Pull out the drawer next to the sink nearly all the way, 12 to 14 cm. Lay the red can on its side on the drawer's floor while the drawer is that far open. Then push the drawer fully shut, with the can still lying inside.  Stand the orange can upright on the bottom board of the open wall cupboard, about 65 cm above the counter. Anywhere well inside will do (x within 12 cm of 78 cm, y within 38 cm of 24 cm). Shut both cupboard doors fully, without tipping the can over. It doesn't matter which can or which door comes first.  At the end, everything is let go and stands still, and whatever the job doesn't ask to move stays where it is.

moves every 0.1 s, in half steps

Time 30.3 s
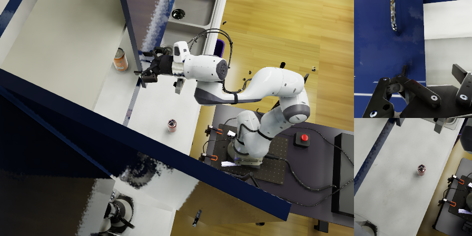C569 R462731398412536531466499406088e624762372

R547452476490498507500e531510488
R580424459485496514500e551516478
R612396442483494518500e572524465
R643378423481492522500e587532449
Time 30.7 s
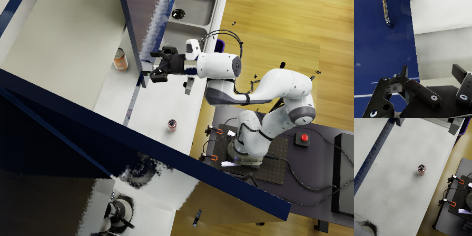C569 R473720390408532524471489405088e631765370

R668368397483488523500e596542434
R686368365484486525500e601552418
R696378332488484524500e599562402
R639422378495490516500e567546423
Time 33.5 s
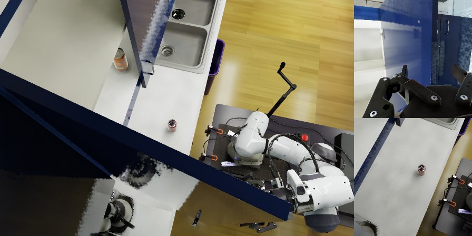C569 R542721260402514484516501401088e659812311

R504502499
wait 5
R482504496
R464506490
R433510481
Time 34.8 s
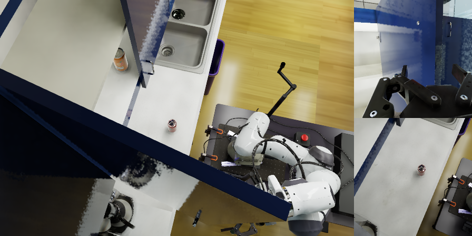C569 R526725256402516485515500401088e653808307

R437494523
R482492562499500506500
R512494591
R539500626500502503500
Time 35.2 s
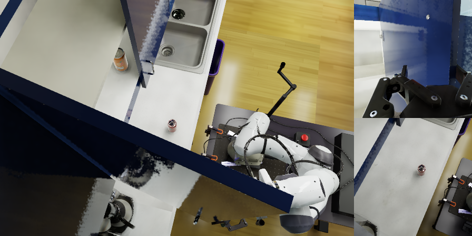C569 R522723263402516485515500401088e653806308

R550502663501508504500
R550506691501512504500
R546514702501514502500
R535520703503516498500e553526560
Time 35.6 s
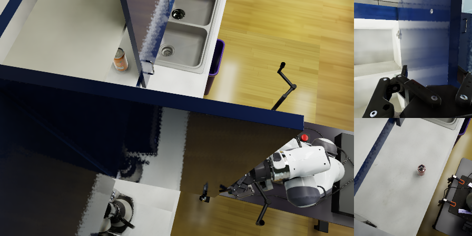C569 R529721288402515487513499401088e660807316

R525524700504516495500e544516557
R510524694504516489500
R499524690505514486500
R482522687506514485500
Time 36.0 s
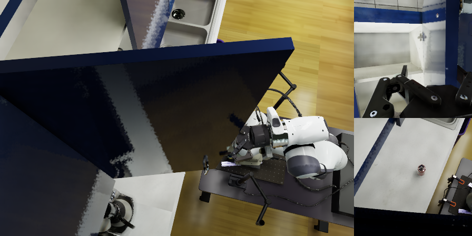C569 R532722318402520494506498400088e664806323

R467520684505514484500
R448518679505514484500
R436516676504514482500
R419518671504514482500
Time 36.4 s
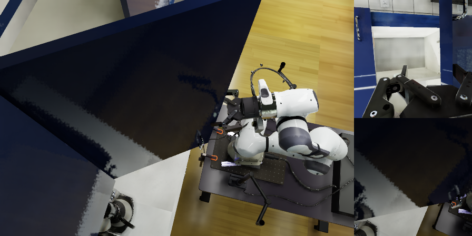C569 R526723344404527500500498400088e662799327

R409516668505516484500
R395510662504518489500
R385502659505520494500
R372502651506520495500
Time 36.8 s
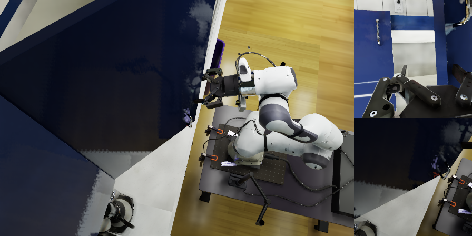C569 R512727367406534505493497400088e655786331

R362500646506520498500
R351500634507522500500
R345498627507522500500
R346498608507522500500
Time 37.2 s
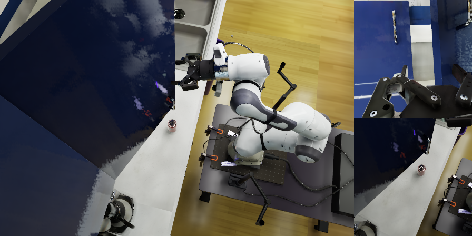C569 R492729387407535514484497401088e641773334

R348496591507522500500
R367492569507522500500
R383488554506524501500
R414484536504522505500
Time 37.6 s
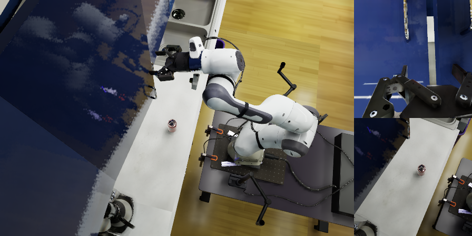C569 R474732399410537523475499403088e626764338

R437480520504518505500
R465480507504512505500
R482480499504508505500
R491480495502506506500
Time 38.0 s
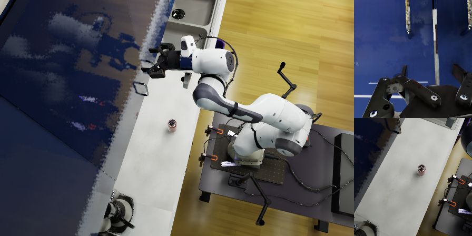C569 R468731402411537527471500404088e620762338

R494482492502506506500
R494484492504506505500
R494486492504506505500
R494490492502504503500
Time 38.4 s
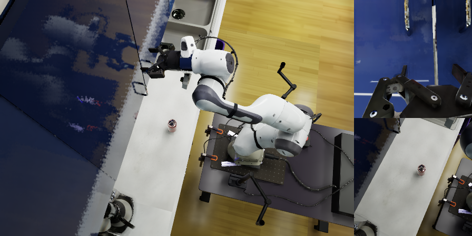C569 R468730401411535529469500405088e619762338

R496494495
hold
hold
hold
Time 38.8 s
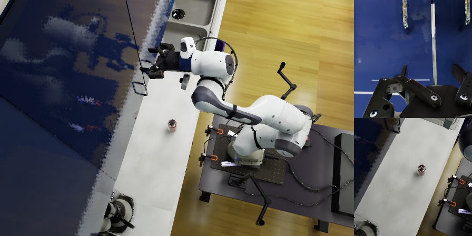C569 R467729401411534530468500405088e619762337

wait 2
R496500501
R491500502
R487500503
R482498503
R481498505
R481498505
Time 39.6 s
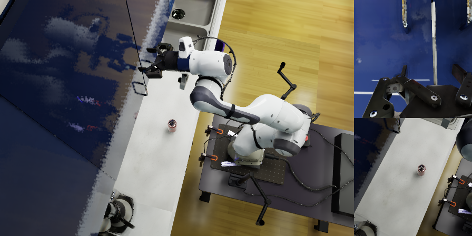C569 R466729401411534530468500405088e618762338

R481496505
R481496505
R500500500
hold
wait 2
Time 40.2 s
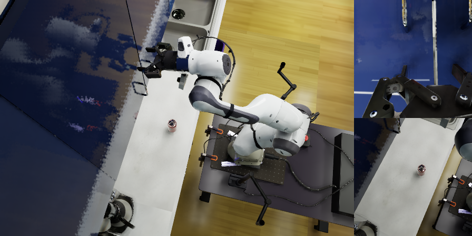C569 R465729401411534530468500405088e617762338

R518504497500500500460
R536506495500500500460
R500500500
R500500500500500500511
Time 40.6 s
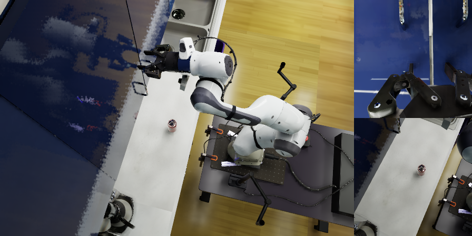C569 R466727399411533530469501405061e618762337

R502506506500500500521
R497508510499500498530
R499508506499500498520
R501504504500500500510
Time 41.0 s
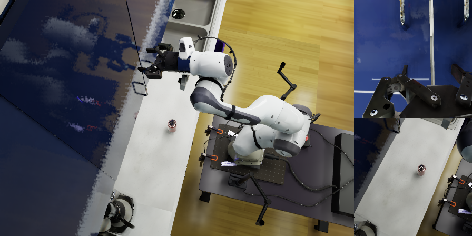C569 R466728400411534530468501405086e618762337

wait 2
R501504502
R501504502
R520506500500500500481
R539510495500500500481
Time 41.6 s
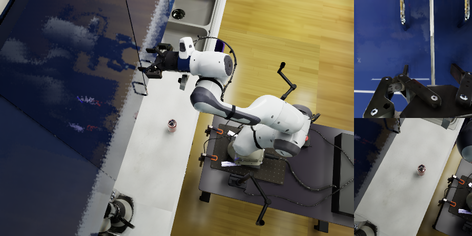C569 R466727400411533530468501405078e619762337

R577520489499500498484
R611532480499500498495
R642564474495498494500
R662594471493498488500
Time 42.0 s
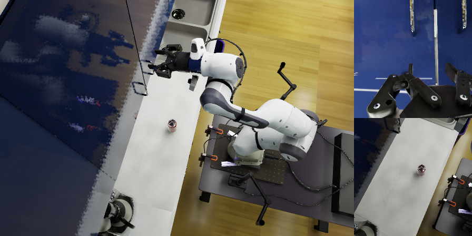C569 R479729401412534533465500406068e627766333

R651634480487498480500
R631662490482500476500
R600684502479500473500
R575696513477502470500
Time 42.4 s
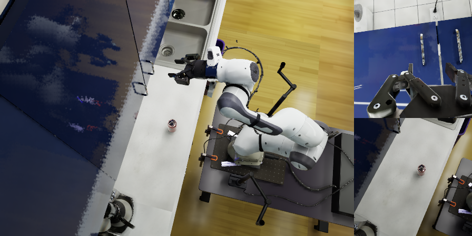C569 R497750402417546532462496408068e639776326

R563698520476504468500
R558696523476506468500
R559692525476506468500
R561688527476508468500
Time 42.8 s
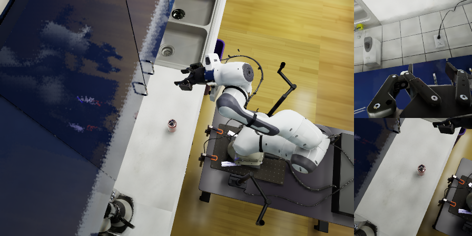C569 R503778407427562529457491410068e641779323

R562686525476508468500
R562684525476508468500
R562684525476508468500
R561682524473506468500
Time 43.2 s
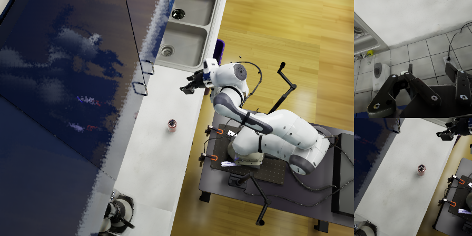C569 R511804412440576525450488414068e640779321

R559682528471506472500
R558680533468506474500
R559678538466506478500
R561674544463506481500
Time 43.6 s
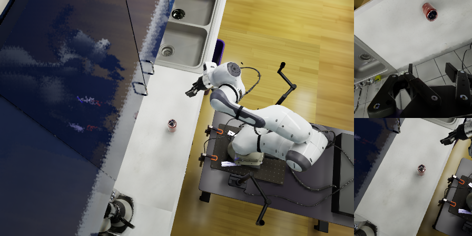C569 R520830418451586515442481420068e635775324

R561670549460508488500
R560666555457508493500
R559664561454510500500
R559660563451510505500
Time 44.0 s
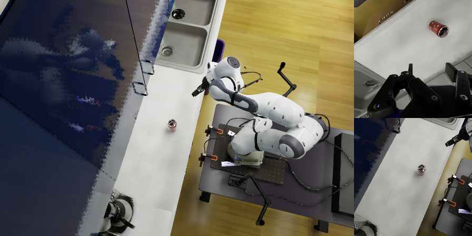C569 R530854427456590499436468430068e628766335

R558658569447512510500
R559654573444514513500
R557646585442516517500
R555642589441516518500
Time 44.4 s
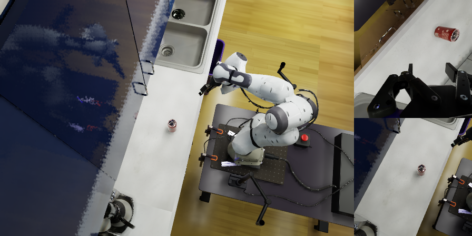C569 R542877437448583480433446450068e615759357

R556640596439516522500
R558642605440516523500
R560646611438516525500
R567662610437516523500
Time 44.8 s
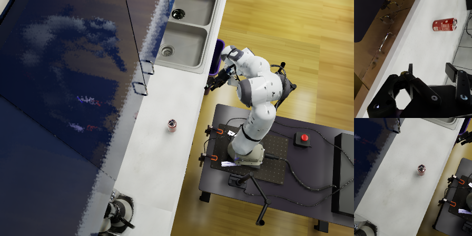C569 R551890451433567466438425476068e592763387

R571688596435512524500e377720796
R574716577434508526500e440758783
R558734546439498529500
R539734528450492536500
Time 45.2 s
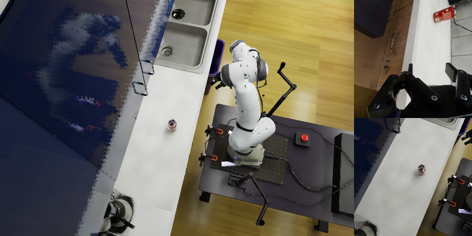C569 R563913463424548456446416501068e583789421

R513714513464484542500
R492680516480480546500
R477648520492478549500
R473628524501478550500e572724535
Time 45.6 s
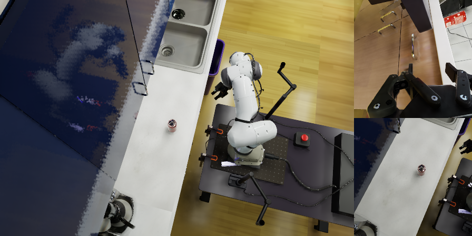C569 R565943461421528445461409510068e589826439

R460606508505480549500e564694514
R454590490508482550500
R451560472507484545500
R446536463509488541500
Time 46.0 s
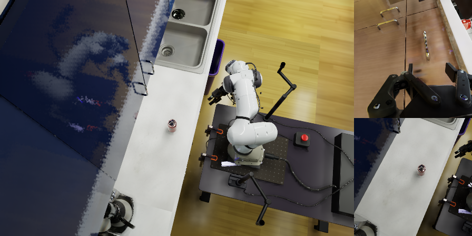C569 R558959457421513440479402507068e596848440

R454512470509492531500
R461494479507494525500
R478482494506496518500
R487476503505496514500
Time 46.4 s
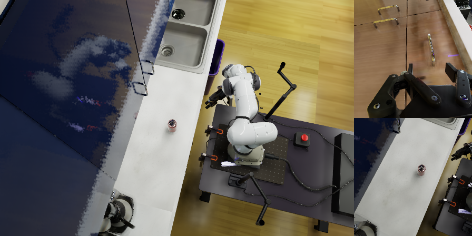C569 R554962452421508439487401504068e595854439

R492476506505496509500
R493476508503496510500
R494478505503496510500e506496501
R494478505502496509500
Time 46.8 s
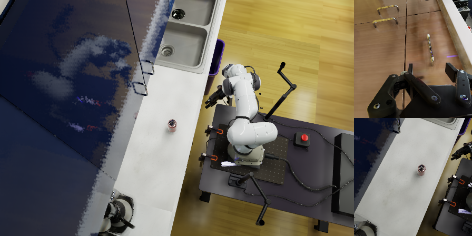C569 R553961453422507438489401503068e595854439

R494482505502498506500
R496486505
R500490503
R501494502
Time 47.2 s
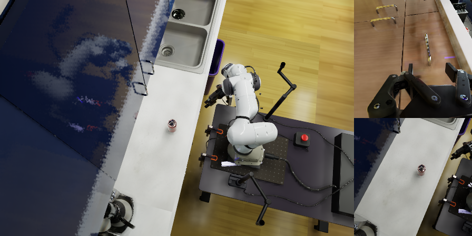C569 R553960453422506437491400503068e595854439

R501496502
hold
hold
hold
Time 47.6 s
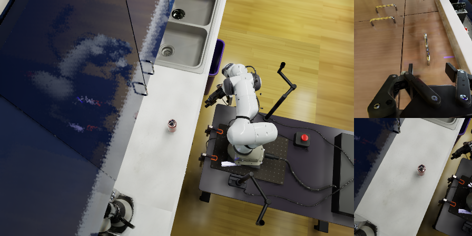C569 R553959454422505438491400502068e596853439

hold
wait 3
R483500485500500503465
R469498473502500506465
R451498459503500510467
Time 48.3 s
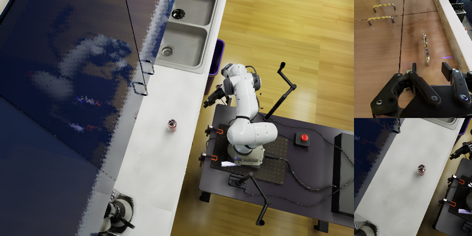C569 R551959452422503438494400503049e595853439

R441498449504500512478
R445502454505500509488
R455504464506502505500
R471506482507504502500
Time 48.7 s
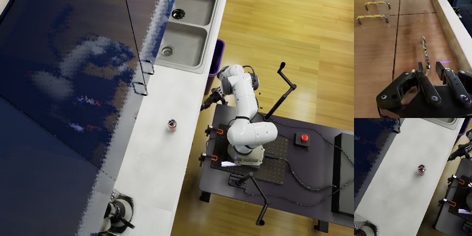C569 R543958445423498436500400503032e593852439

R485506494506504498500
R492506503506506498500
R494508505505506496500e502488503
R494510505505506496500
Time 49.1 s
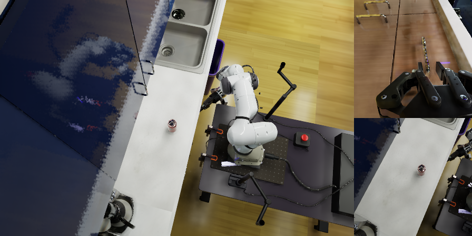C569 R542958444423498436501400502032e592851439

R495510504503506498500
R497506502
R498504504
R496502505
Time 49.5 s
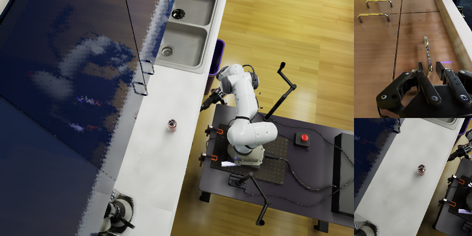C569 R542959444422500437500400501032e592851439

R498500504
hold
hold
hold
hold
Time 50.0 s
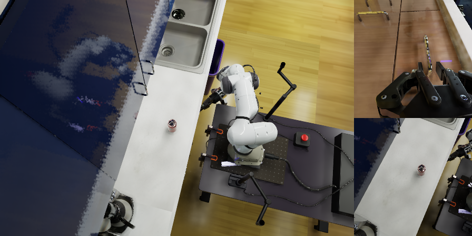C569 R542959445421500438500400501032e592850439

R500500500500498500468
R500500500500498500468
R500500500500498500471
R500500500500498500481
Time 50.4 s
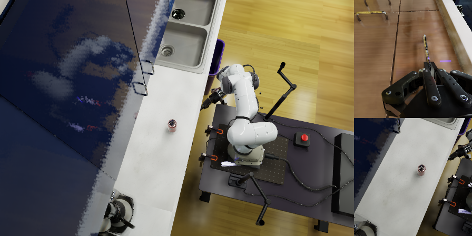C569 R542958445421499438500400501009e593850440

R501506502502498499491
R501506502502498499491
R501506502502498499491
R501506502
R500506500
R501506502
R501506502
R501506502
R501506502
R501506502
R501506502
R518506497
R537506492
R563504484
R591504478
R616504471
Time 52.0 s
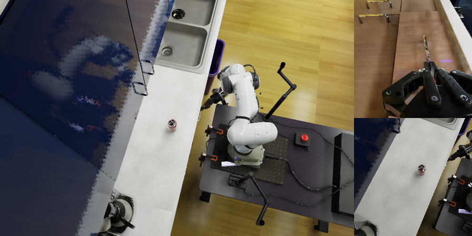C569 R546958444422499437501400500009e594850440

R628504467
R631504467
R624504468e563494500
R611504473e560496499
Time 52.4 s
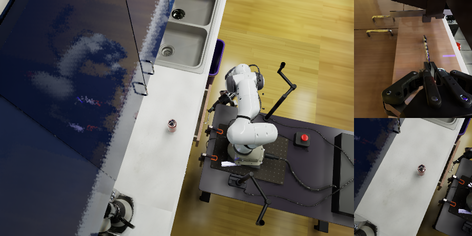C569 R561958440422499437501400500009e600850440

R599504475
R584504478
R574504481
R561504484
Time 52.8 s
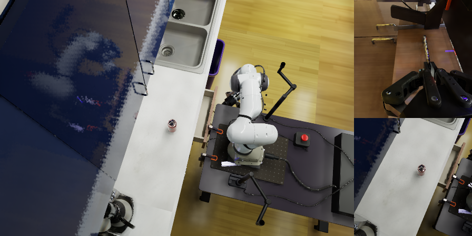C569 R571958437422499437501400500009e606850439

R553504487
R541504488
R534504492
R528504494
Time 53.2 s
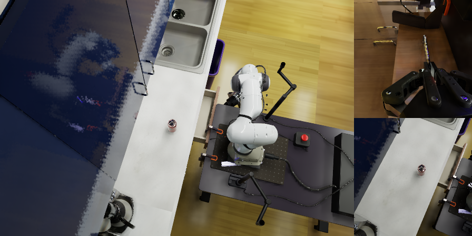C569 R574958436422500437501400500009e607850439

R525504493
R524504495
R524504495
R524504495
R524504495
R529506511498502494540
R535508529497502490540
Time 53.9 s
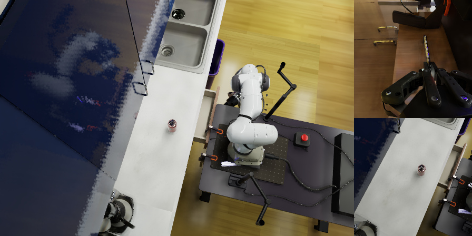C569 R575959437422501437499400499015e607850439

R543506563494502482540
R541498590490502477540
R529452594487502477540
R520406585485502477540e506430505
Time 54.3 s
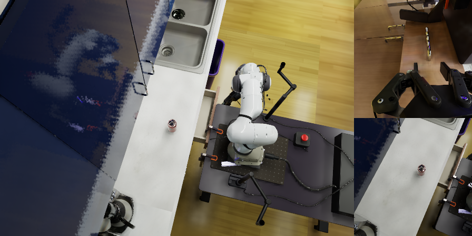C569 R580958449423511437487401499054e608847439

R504358568483504478539e490380507
R495322552483502478529
R477304525483500478519
R462298504483498478510
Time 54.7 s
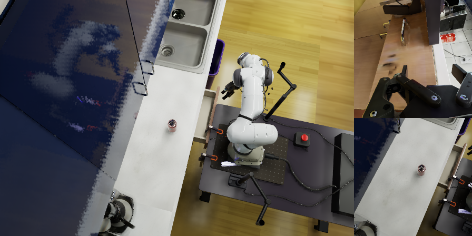C569 R580938462424518438475403502088e606831440

R436306476479496473500
R420314458478496469500
R395346429476498458500
R378378407474500447500e409314408
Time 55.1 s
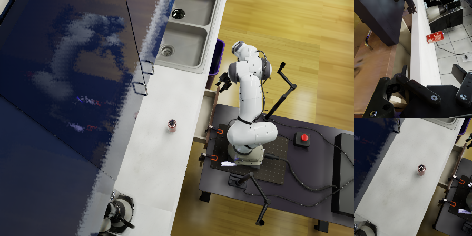C569 R567915462430526434460409508088e594808434

R365416387475504438500e408328394
R361438372474506434500
R361452365475506431500
R362456366475508431500
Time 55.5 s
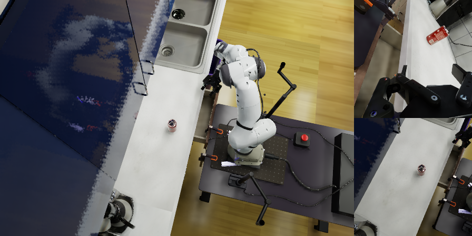C569 R545908448442541430432428515088e580789421

R364458372476510430500
R366458378476510430500
R367460383478512431500
R367462385478512431500
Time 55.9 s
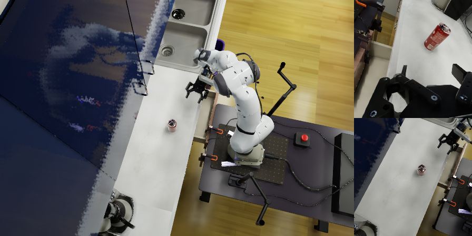C569 R522904433458552426412458520088e570778406

R378466394478512436500
R392470402478510439500
R415476419480510447500
R433480438483508455500
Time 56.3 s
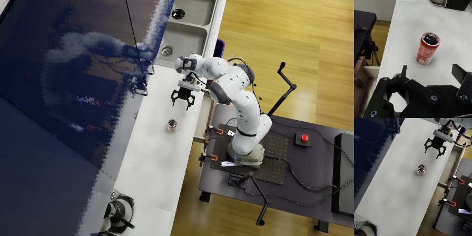C569 R504900418471556423404485525088e563775398

R457486460486508465500
R472488474489506473500
R491494485491504482500
R501498492492502486500
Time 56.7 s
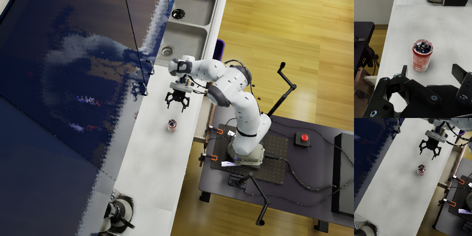C569 R498898415475557422404495527088e561776396

R508500494491502489500
R510500493493502490500
R510500493493502490500
R510500493494500492500
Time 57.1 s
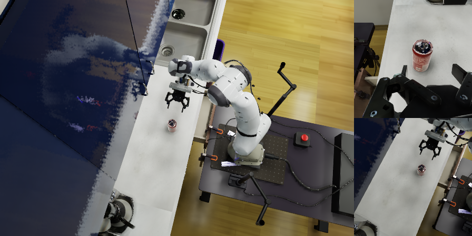C569 R498898415476558422404498528088e561776396

R507498492492500493500
R505496494494500495500
R502496496
R502496499
